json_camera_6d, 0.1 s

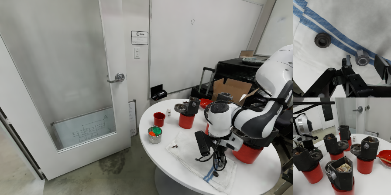R 384 341 629, 22 88 41, 15 -45 88, 40. Camera 607, 2 -89 -46
{"arm": {"position": [0.384, 0.341, 0.629], "rotation": [-0.965, 0.131, 0.227, 0.147, -0.447, 0.882], "gripper": 0.040}}

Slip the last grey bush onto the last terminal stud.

{"arm": {"position": [0.384, 0.339, 0.629], "rotation": [-0.965, 0.132, 0.225, 0.144, -0.449, 0.882], "gripper": 0.040}}
